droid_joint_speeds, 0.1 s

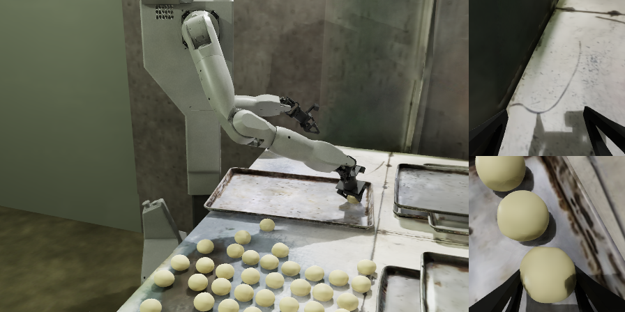R joints -21 -36 30 57 -3 -19 47, 630 -350 21, 33 41 -85, 76 -65 -1, 55. L joints -6 10 0 -97 0 40 1, 592 290 132, 77 6 -63, -4 -99 -14, 89. Torso joints -100. Base. Camera 62 -2170 881, 4 94 -34, 100 -4 0

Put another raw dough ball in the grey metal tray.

[0.01, 0.02, -0.01, -0.01, 0.00, 0.00, -0.04, 0.41, 0.00, 0.00, 0.00, 0.00, 0.00, 0.00, 0.00, 0.01, 0.000, 0.000, 0.000, 0.00]
